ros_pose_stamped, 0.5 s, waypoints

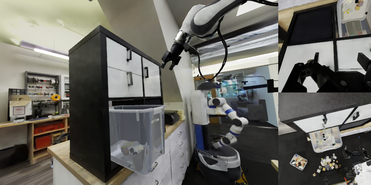R 590 -126 568, 64 -19 -74, 27 96 -2, 88. Camera 382 513 379, 56 -82 7, -82 -57 -6
pose: {position: {x: 0.5902, y: -0.1259, z: 0.5682}, orientation: {x: 0.122, y: 0.925, z: -0.057, w: 0.356}}
gripper: {position: 0.0880}

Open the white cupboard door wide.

pose: {position: {x: 0.6343, y: -0.1754, z: 0.6178}, orientation: {x: 0.114, y: 0.899, z: -0.053, w: 0.419}}
